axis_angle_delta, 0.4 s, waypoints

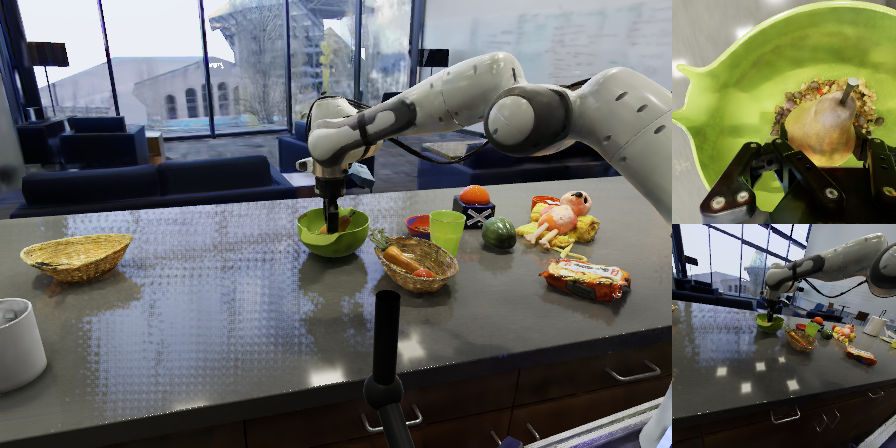R 724 293 41, 2 -2 -100, -96 26 -3, 63. Camera -257 660 475, 87 -34 -35, -36 -93 0

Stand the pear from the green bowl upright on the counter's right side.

position: -0.5 -0.7 4.0; rotation: -0.98 -0.13 -0.11 0.2; gripper: 2.3
